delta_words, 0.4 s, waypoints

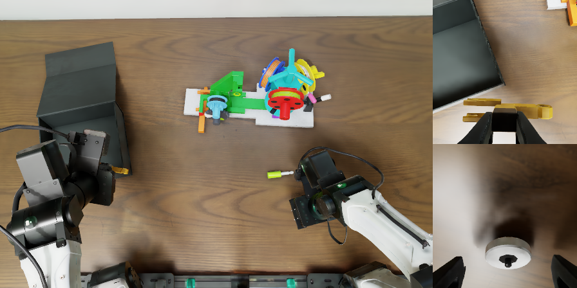R 209 888 134, -8 100 3, 96 7 26, 63. L -238 705 193, 9 82 57, 99 1 -17, 16. Camera 915, -2 94 33, 100 2 0

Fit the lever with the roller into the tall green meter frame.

R left 1 down 10 near 1 tipnear 1 cw 1 tipleft 1 open 1 L right 0 close 16
